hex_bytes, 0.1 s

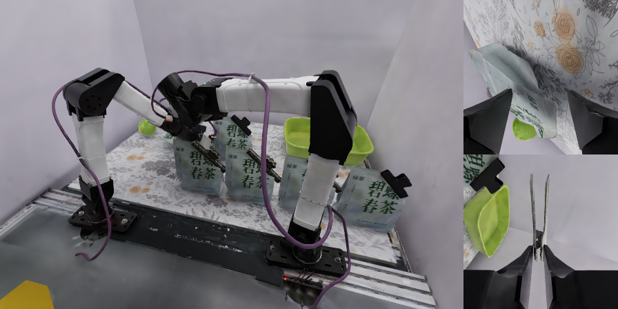R -20 257 639, 22 25 94, -13 -95 28, 12. L -187 521 842, 24 73 64, -24 69 -69, 71. Camera 576, 0 57 82, 100 1 0

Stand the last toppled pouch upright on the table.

800800800804808802FFF80080080080080080045D
